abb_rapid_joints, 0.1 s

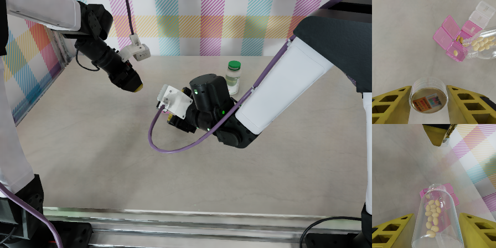R joints 52 116 47 46 13 -38, 343 60 74, 74 56 -37, 64 -41 65, 48. L joints -6 109 78 -36 26 47, 422 187 94, 28 -48 -83, -85 -52 1, 38. Camera -150 5 479, 72 5 -69, 5 -100 -1
T_ROB_R: MoveAbsJ [51.5,115.5,47.2,46.0,12.6,-38.3], vmax, fine, tool0;
T_ROB_R: g_MoveTo 47.9;
T_ROB_L: MoveAbsJ [-6.0,109.3,78.0,-36.5,26.3,47.0], vmax, fine, tool0;
T_ROB_L: g_MoveTo 37.6;

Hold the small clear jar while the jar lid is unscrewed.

T_ROB_R: MoveAbsJ [52.5,115.5,47.6,46.6,15.5,-44.1], vmax, fine, tool0;
T_ROB_R: g_MoveTo 37.5;
T_ROB_L: g_MoveTo 32.6;
